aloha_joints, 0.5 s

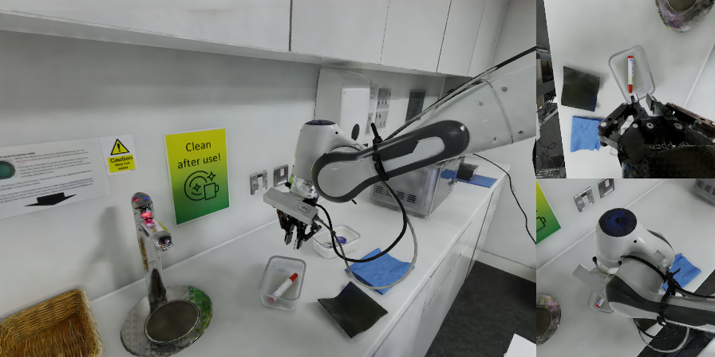R joints 13 10 7 -108 -2 128 97, 608 212 149, 16 4 -99, 96 24 16, 25. Camera 165 658 555, 74 -59 -33, -62 -78 1
[0.219, 0.177, 0.126, -1.885, -0.038, 2.236, 1.688, 0.29]

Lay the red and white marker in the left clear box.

[0.220, 0.191, 0.127, -1.868, -0.030, 2.230, 1.677, 0.29]
